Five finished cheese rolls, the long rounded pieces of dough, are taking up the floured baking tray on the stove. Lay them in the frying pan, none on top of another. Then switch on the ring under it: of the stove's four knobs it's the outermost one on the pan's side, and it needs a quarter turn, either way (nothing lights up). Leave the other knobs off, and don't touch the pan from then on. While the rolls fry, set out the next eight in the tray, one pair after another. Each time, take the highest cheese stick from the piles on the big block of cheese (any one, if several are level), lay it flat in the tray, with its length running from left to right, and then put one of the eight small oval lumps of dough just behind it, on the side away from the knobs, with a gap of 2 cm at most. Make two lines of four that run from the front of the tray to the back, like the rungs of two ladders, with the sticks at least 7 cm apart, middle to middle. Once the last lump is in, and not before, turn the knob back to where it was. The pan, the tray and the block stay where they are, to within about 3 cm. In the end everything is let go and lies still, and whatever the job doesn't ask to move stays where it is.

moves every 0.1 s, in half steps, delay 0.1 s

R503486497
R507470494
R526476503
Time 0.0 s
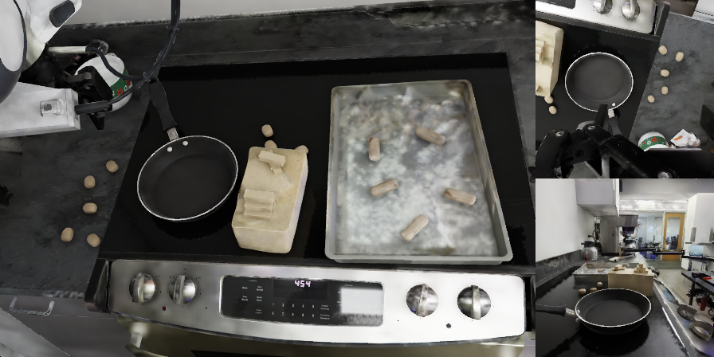C553 R411624370487597519401488491088e446539242

R546482510
R580516528498502499460
R607546542495502497460
R627580557492502494461
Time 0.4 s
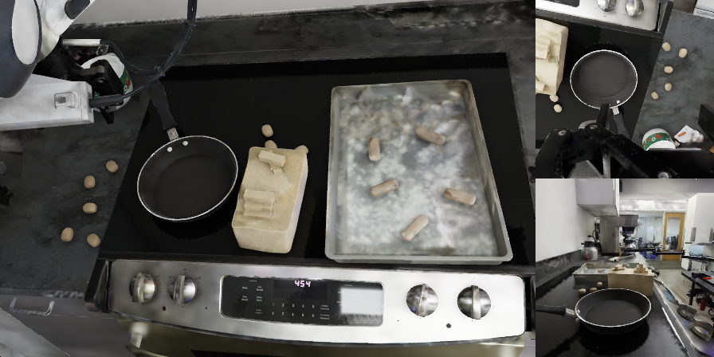C553 R417623372486597519401487493081e447538243

R637602569492502494471
R637614577492502494480
R636616581492502494490
R634612584494502491500
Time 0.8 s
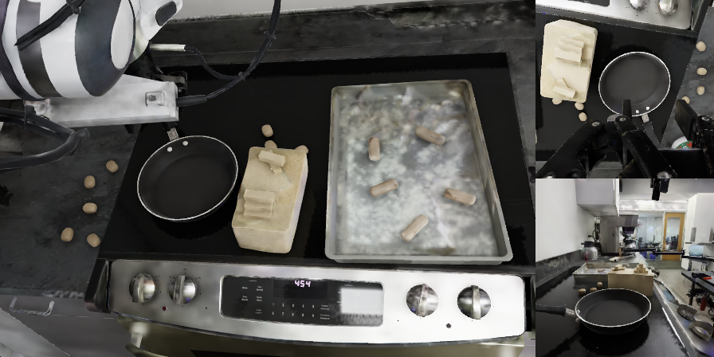C553 R437637379488598515401488497047e448537255

R635606588494502491500
R634604590492504492500
R637606592492504492500
R639608593492504492500
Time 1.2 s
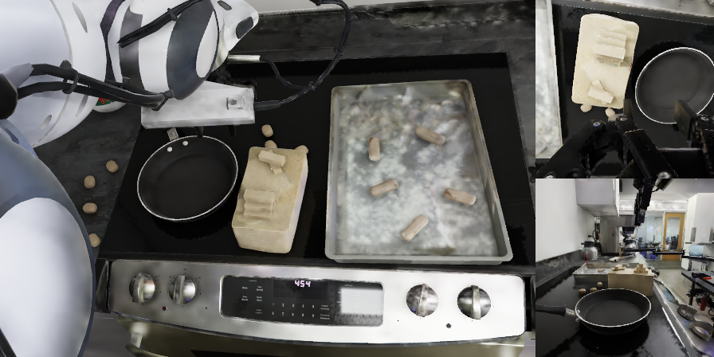C553 R458656390491599510400491502046e451539277

R639610595492504492500
R639610595492504492500
R642612596492502492500
R642612596492502492500
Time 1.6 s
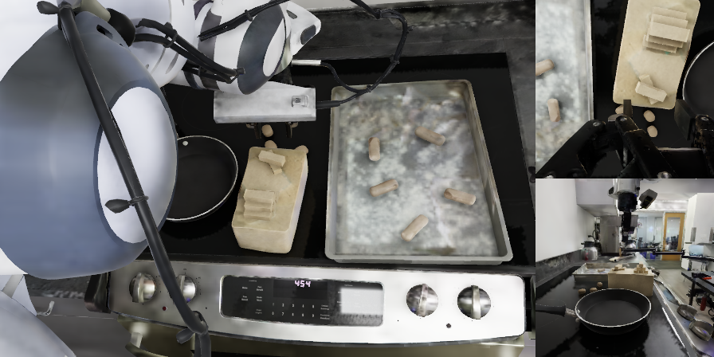C553 R478672399494600506400494507046e456547297

R644612598494502491500
R642612596494502491500
R641612594494502491500
R625600587494500493500
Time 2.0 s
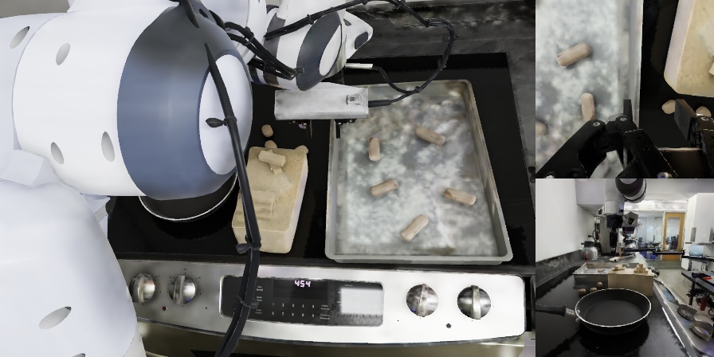C553 R495686409497600503401497511046e462558312

R610586576495498495500
R586568564
R569552556
R549542545
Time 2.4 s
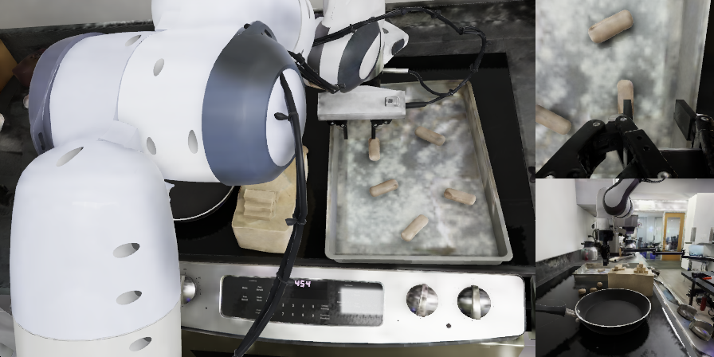C553 R511701418499600501401499512046e468573325

R535536538
R522528527
R513520519
R510506508
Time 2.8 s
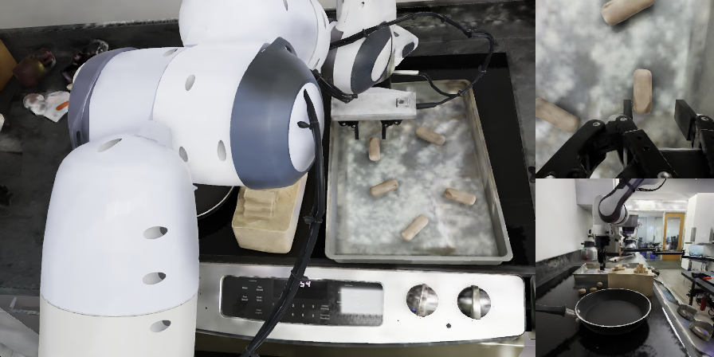C553 R514707422500600500401500512046e471580328

R508496500
R508490498
R508490500
R506490500
R506490500
R506490500
R506490500
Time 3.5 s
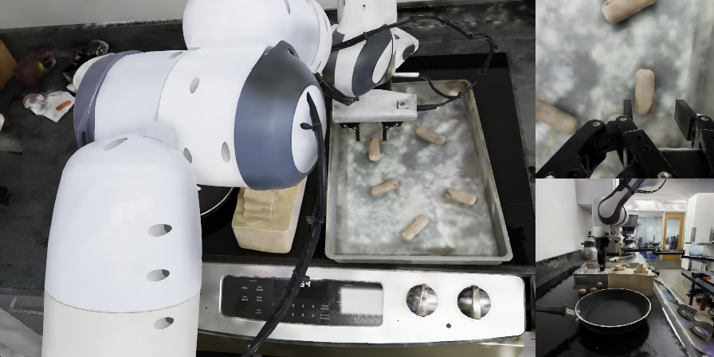C553 R514707422500600500401500512046e471581329

R504490499
R502492499
R499494498
R498496499
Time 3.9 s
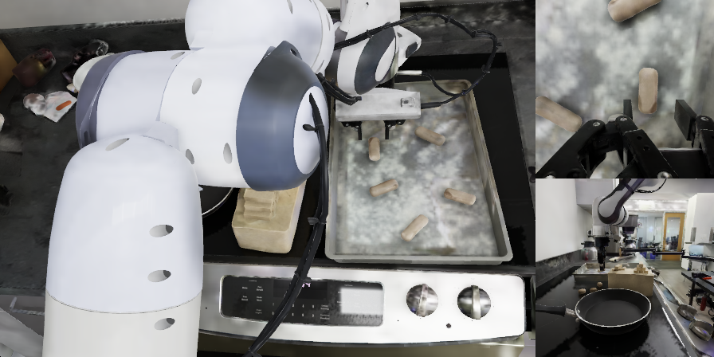C553 R515707422500600500401500511046e471581329

R498496499
hold
hold
hold
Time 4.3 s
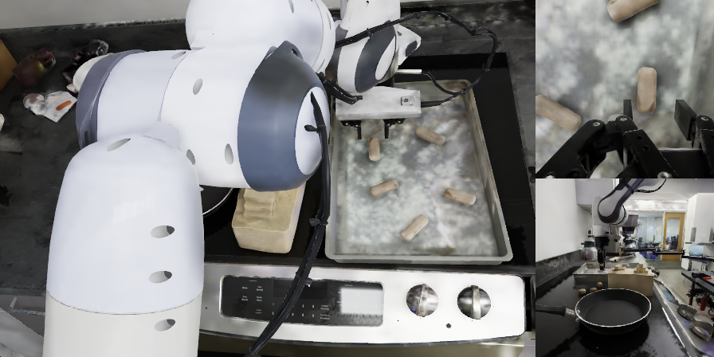C553 R515706422500600500401500510046e472581328

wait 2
R500516494499504498500
R502530491499508498500
R502546491499508498500
R503558495499508498500
R502558501501506498500
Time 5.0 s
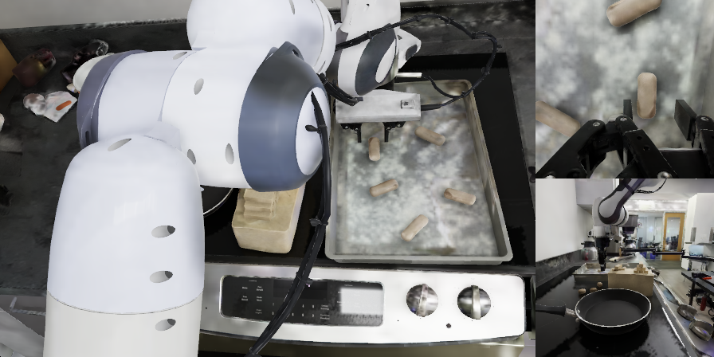C553 R515708420499600499401499511046e472581329

R504554507503506497500
R506540513505506497500
R507526517505506497500
R507518517506506498500
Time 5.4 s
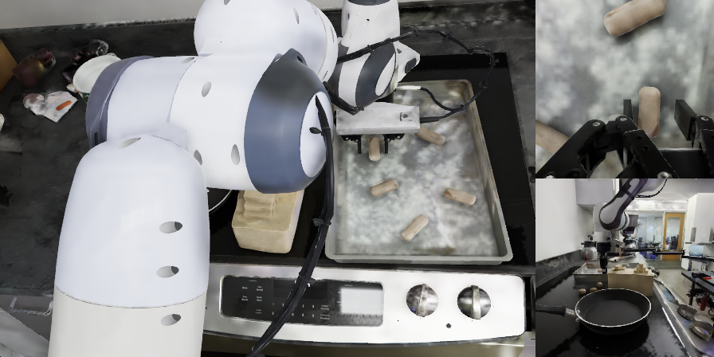C553 R514714418499600497401499511046e472584330

R507514519506506498500
R507514519506506498500
R507514519505506497500
R504514515503506497460
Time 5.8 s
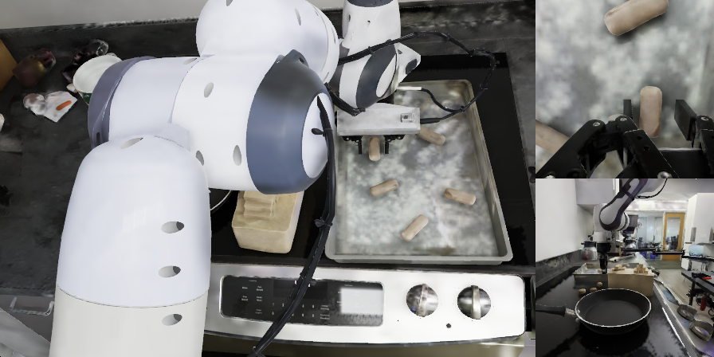C553 R515714419499600498401500512046e472584330

R501512512504504499460
R500508508502502499460
R499502504500502500466
R499498502500500500475
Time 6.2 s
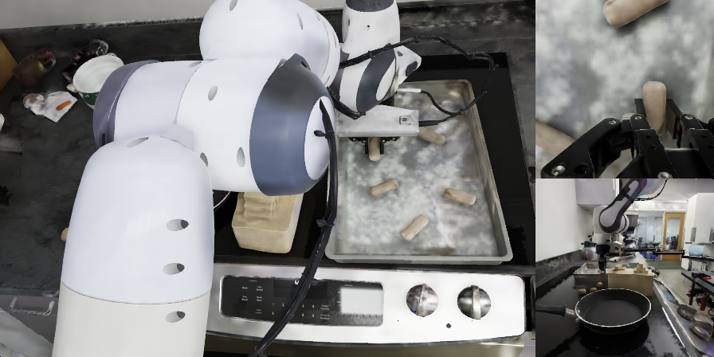C553 R516716421500600500401500513015e473586331

R498496501500500500484
R497496497500500500484
R497496497500500500484
R497480495
R497466495
R484426494
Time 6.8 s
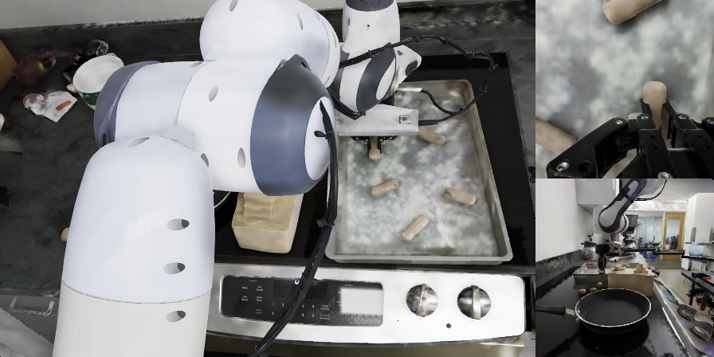C553 R516716421500600500401500513015e472585330

R473392493
R434368485
R400358475
R366376466494500500490
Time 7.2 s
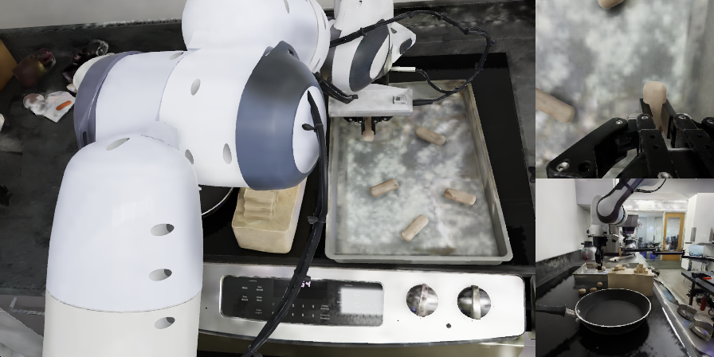C553 R510701426500600503401499513015e468578328

R346396459492500500490
R336424453491500498490
R338442451491498496490
R339458450493498496490
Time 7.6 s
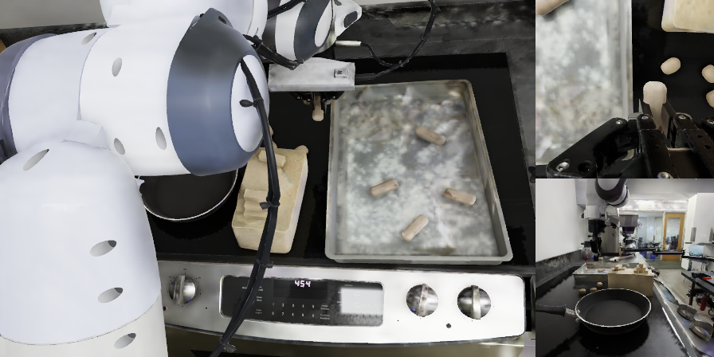C553 R484688427498600503401498514015e458568323

R341468454493498496490
R341478456495500495490
R343484462495500495490
R346500465
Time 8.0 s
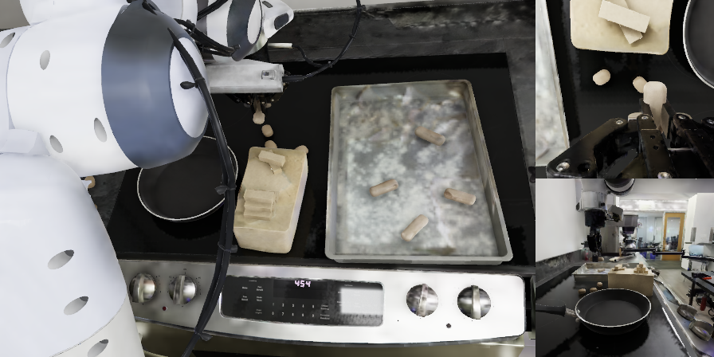C553 R457685425498600501401498514015e449563320

R349514468
R370536473
R389552478
R422570486
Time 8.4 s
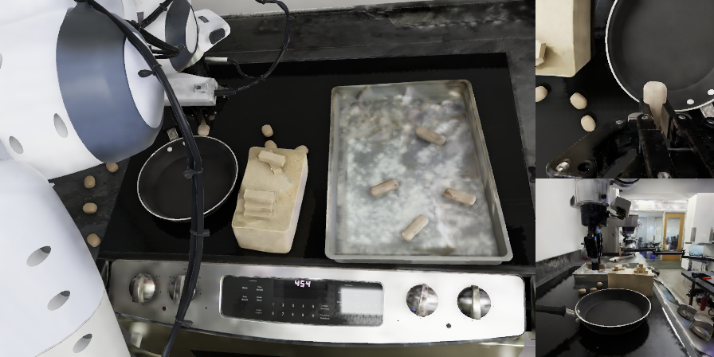C553 R433688423498600499401498514015e441564320

R444582490
R467592494
R479596497
R491586505
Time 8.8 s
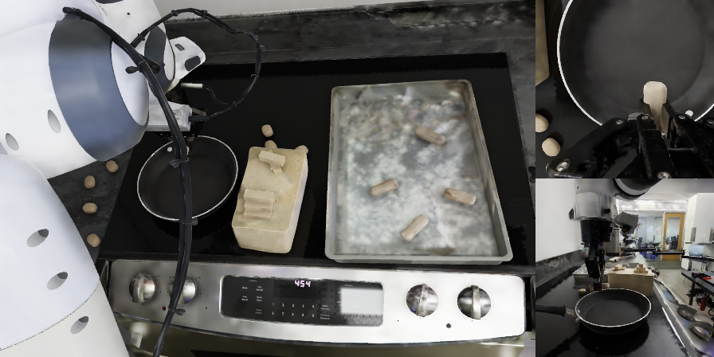C553 R424701421498600499401498514015e437569324

R497576511
R502556514
R505542517
R504526514
